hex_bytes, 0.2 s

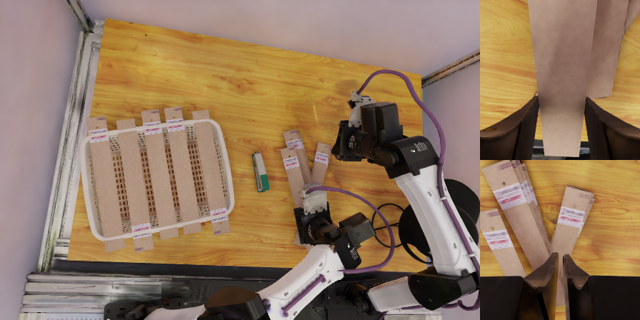R 407 688 132, 2 94 34, 100 -2 2, 4. L 354 773 -82, 10 95 29, 96 -18 24, 43. Camera 827, 19 97 14, 98 -19 0

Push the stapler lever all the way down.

8068108027F7800807F2F8B188984079A8167B7FE9
